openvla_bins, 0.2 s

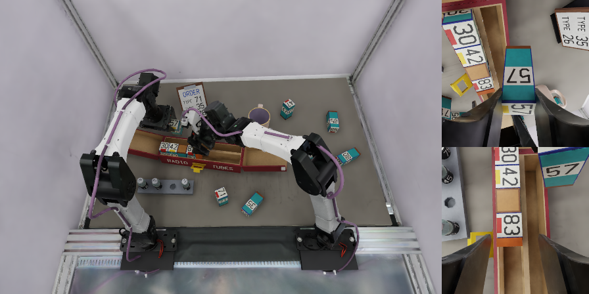R -93 -11 964, -77 17 61, 20 -85 48, 60. L -181 -82 950, 6 22 97, 17 -96 20, 36. Camera 965, -5 -49 -87

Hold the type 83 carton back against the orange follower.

128 129 129 128 129 127 167 128 128 129 128 127 128 66
